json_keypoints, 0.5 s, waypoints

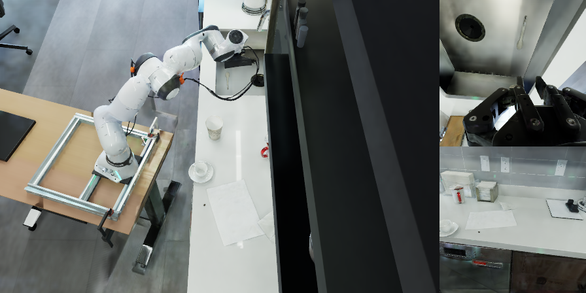R 341 730 119, -18 48 -86, -91 -42 -4, 27. Camera 758 -748 1570, -17 52 -84, 95 31 0
{"arm": {"points": [363.1, 672.2, 222.1, 362.4, 740.0, 120.3, 319.4, 720.3, 118.5]}}

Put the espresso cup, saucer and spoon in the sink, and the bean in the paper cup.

{"arm": {"points": [367.8, 514.1, 261.1, 389.5, 577.2, 151.6, 309.1, 536.2, 149.4]}}
